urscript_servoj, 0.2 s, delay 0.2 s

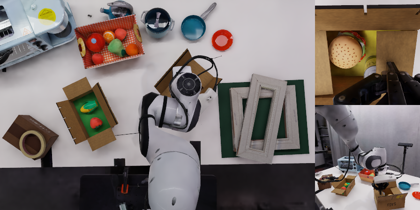R joints -10 22 -3 -127 0 149 -61, 535 -127 107, -1 -1 -100, -75 66 0, 0. Camera 441 -23 1165, 6 -2 -100, 0 -100 2
servoj([-0.1726, 0.3924, -0.0544, -2.2116, 0.0086, 2.6019, -1.0732])
rq_move(254)

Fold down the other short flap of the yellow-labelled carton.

servoj([-0.1879, 0.4189, -0.0424, -2.2104, 0.0274, 2.6418, -1.0991])
rq_move(255)
